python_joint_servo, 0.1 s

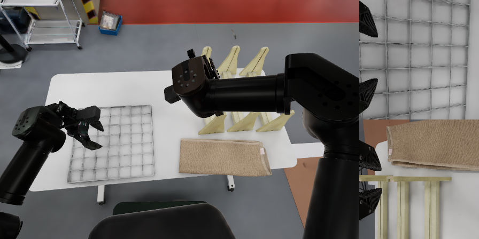R joints -112 -20 123 -100 -6 70 85, 495 -213 245, 4 -50 -86, 100 9 0, 32. L joints -26 41 -25 -85 -22 19 -85, 449 270 32, -3 -39 -92, -100 -7 6, 71. Camera 135 -5 866, 44 -8 -89, -3 -100 7
right.servo_j([-1.953, -0.344, 2.155, -1.737, -0.110, 1.218, 1.478])
right.gripper.move(0.032)
left.servo_j([-0.450, 0.708, -0.440, -1.482, -0.382, 0.329, -1.476])
left.gripper.move(0.071)

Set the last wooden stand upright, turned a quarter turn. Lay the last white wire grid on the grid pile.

left.servo_j([-0.427, 0.773, -0.385, -1.631, -0.357, 0.413, -1.549])
left.gripper.move(0.072)
